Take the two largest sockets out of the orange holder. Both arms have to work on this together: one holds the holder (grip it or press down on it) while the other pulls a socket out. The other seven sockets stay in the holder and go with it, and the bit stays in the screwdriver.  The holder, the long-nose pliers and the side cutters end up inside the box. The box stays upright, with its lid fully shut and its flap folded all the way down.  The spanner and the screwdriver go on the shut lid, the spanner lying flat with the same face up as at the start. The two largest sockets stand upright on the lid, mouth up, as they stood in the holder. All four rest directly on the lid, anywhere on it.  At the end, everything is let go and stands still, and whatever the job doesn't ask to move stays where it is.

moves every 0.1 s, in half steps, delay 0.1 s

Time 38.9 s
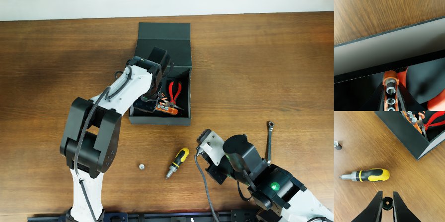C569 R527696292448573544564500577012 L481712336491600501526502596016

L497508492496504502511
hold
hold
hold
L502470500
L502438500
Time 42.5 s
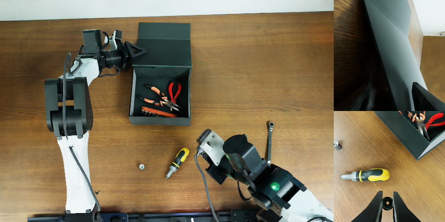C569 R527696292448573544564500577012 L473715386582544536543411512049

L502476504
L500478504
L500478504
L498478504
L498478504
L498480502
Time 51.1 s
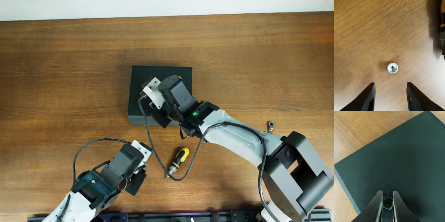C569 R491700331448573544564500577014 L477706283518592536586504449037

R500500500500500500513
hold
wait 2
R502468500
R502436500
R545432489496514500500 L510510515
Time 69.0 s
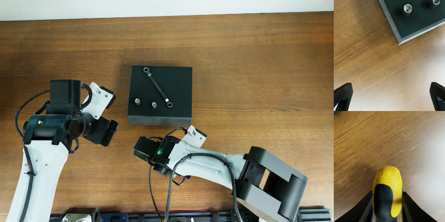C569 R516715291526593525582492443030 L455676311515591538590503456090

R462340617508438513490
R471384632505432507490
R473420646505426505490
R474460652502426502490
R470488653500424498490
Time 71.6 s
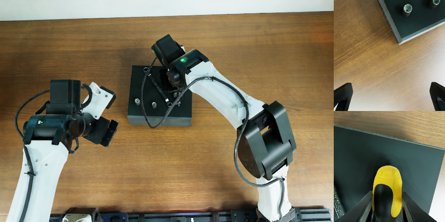C569 R509701348495594533599501514030 L455676311515591538590503456090

R500496500
R500496500
R500496502
R502496502
R502496502
R502496502
R502496502
R502496502
R502496502
R502496502
R500496502
hold
R500496500500500500516
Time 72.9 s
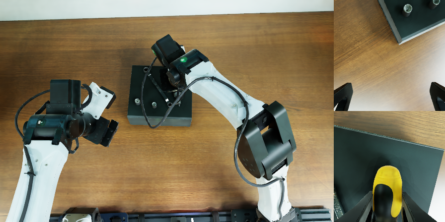C569 R510701348495594534599500514030 L455676311515591538590503456090

R500496500500500500516
R498496502502500500514
R498496502
R498496502
R498496502
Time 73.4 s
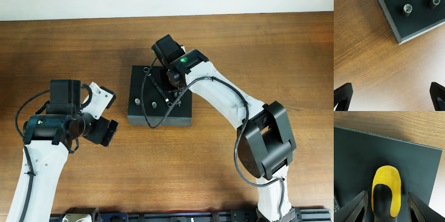C569 R510701348496594534599499513045 L455676311515591538590504456090

R498464500
R498434500
R524410483
R552402464
R585416435502500504540
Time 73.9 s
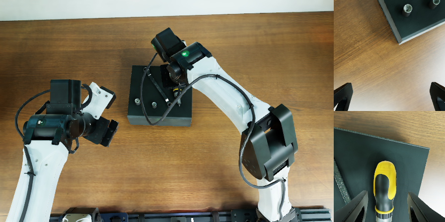C569 R511692346497594533599499513045 L455676311515591538590504456090

R609438421500498502540
R607470421496498498523
R590490425494494499506
R563504440492492499500
R547506452492492499500
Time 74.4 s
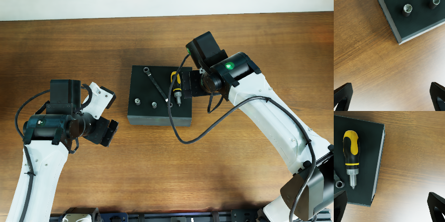C569 R531678334497593537599499510089 L455676311515591538590504456090

R524512467492492499500
R513516474492494501500
R506518481494494501500
R506516483494496501500
R504514485494496501500
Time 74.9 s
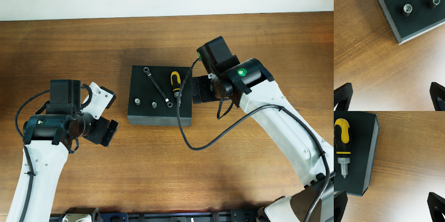C569 R535678330497593536599499512089 L455676311515591538590504456090

R504512485494496501500
R503510490
R501506494
R500504496
hold
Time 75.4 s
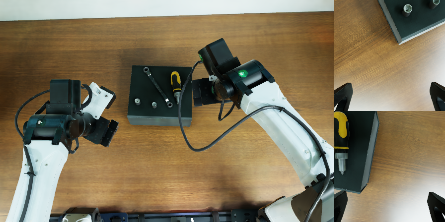C569 R535679329497594534599499513089 L455676311515591538590504456090

hold
hold
hold
hold
hold
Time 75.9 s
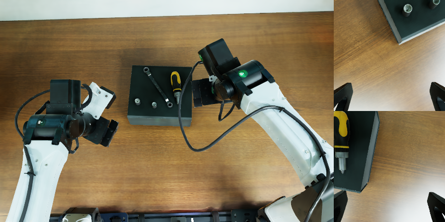C569 R535679329496594534599499514089 L455676311515591538590504456090

hold
hold
hold
hold
hold
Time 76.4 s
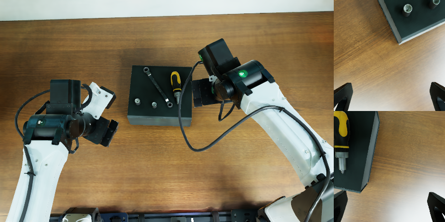C569 R535679329496594534599499514089 L455676311515591538590504456090

hold
hold
hold
hold
hold
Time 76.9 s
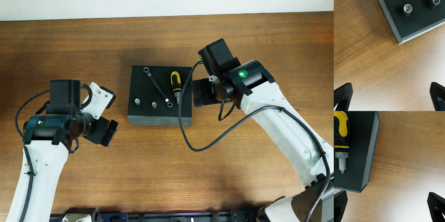C569 R535679329496594534599499514089 L455676311515591538590504456090

done
